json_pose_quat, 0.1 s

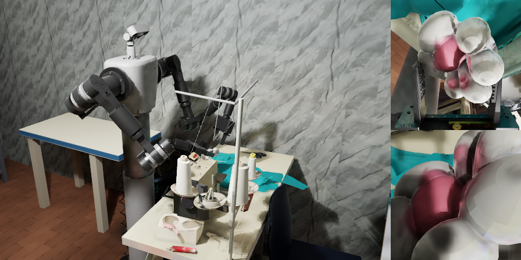R 378 174 159, 61 67 -42, 74 -67 0, 71. L 420 221 224, -23 -26 -94, 74 -67 0, 77. Camera 953 -1610 984, -33 88 -34, 94 35 0
{"right": {"position": [0.378, 0.174, 0.159], "rotation": [0.216, -0.771, -0.342, -0.492], "gripper": 0.071}, "left": {"position": [0.420, 0.221, 0.224], "rotation": [0.072, 0.899, 0.400, -0.161], "gripper": 0.077}}

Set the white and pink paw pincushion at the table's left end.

{"right": {"gripper": 0.030}, "left": {"position": [0.417, 0.218, 0.214], "rotation": [0.073, 0.898, 0.405, -0.158], "gripper": 0.078}}
